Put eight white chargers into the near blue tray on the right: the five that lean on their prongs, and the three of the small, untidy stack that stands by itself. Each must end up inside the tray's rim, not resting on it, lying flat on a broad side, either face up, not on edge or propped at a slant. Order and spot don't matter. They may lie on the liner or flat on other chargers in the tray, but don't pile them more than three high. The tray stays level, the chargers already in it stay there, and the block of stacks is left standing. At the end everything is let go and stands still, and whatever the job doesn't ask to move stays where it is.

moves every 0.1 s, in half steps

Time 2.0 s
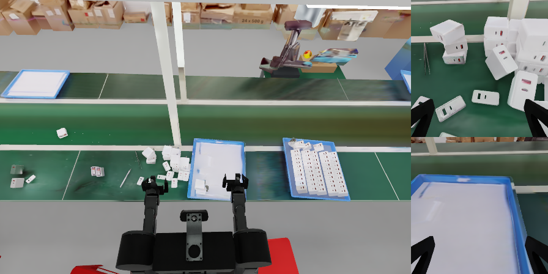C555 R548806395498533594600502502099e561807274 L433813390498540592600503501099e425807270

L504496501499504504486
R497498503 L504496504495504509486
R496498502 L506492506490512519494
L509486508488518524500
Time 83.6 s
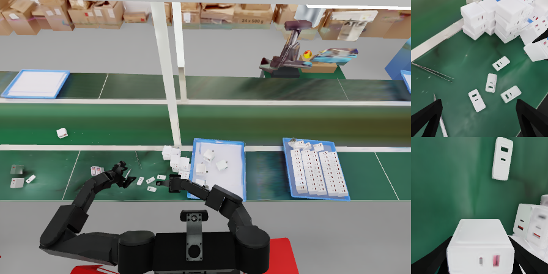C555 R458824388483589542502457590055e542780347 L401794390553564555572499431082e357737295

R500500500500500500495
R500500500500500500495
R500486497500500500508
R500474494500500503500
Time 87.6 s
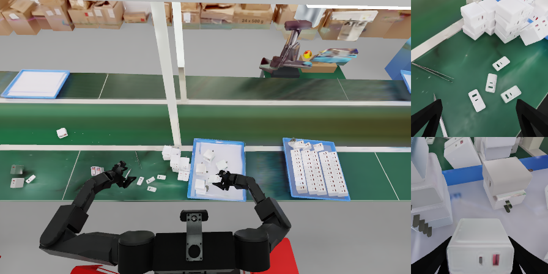C555 R519823394418550529533498595055e598780319 L401794390553564555572499431082e357737295

R517534486494502497500
R518540484493502496500
R519544483494502494500
R519544483493502493500
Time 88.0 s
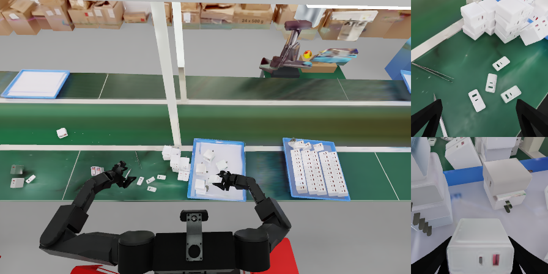C555 R519823394417548529532498595055e598780319 L401794390553564555572499431082e357737295

R519544483491502492528
R519542483491502492528
R510526484494500497516
R501510490
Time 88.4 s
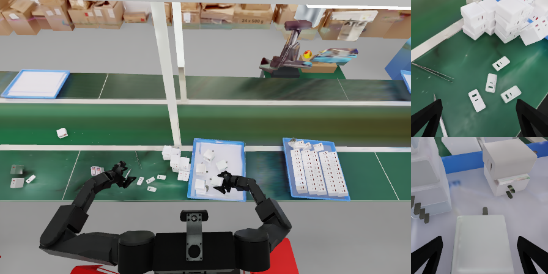C555 R522828393419552529533499594081e599780319 L401794390553564555572499431082e357737295

R503510491
R500508492
R501506493
R500504494
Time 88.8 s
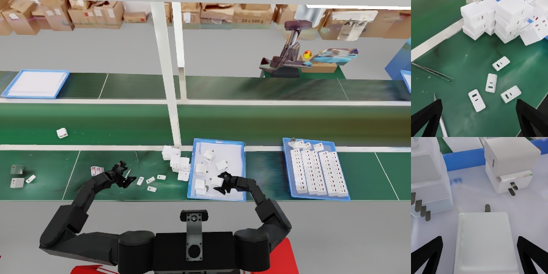C555 R522829392420552528533500594081e599780318 L401794390553564555572499431082e357737295

Re497506494
hold
R496496502
R494494506
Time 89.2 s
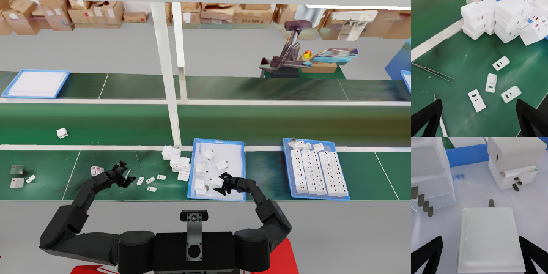C555 R522830391420553527533500595081e599780318 L401794390553564555572499431082e357737295

R496494504
R497494506
R497496503
R496498502
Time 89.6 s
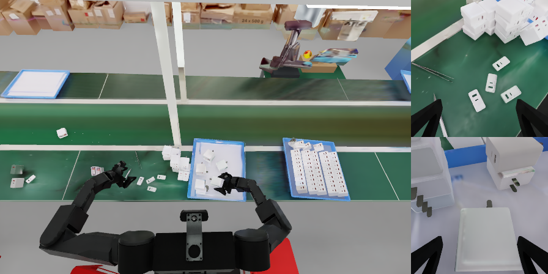C555 R523830391420553528533500594081e599780317 L401794390553564555572499431082e357737295

R496498502
R496498502
R497500500
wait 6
R503488500
R507478498
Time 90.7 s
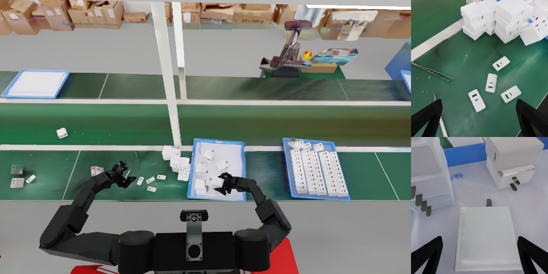C555 R523830391420554528533501594081e599780317 L401794390553564555572499431082e357737295

R504442501
R504412504
R493392510505496491500
R482386519502496483500
